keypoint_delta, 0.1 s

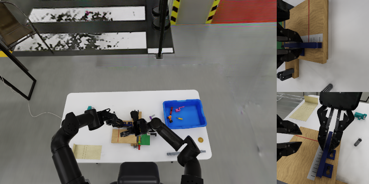R -145 1253 335, -60 80 -2, 78 59 22, 20. L -160 1281 424, 50 87 -2, 3 0 100, 14. Camera 1339, -2 87 49, 100 2 0

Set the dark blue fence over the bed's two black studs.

R500500500497497499503503501 L500500499502500515501501490
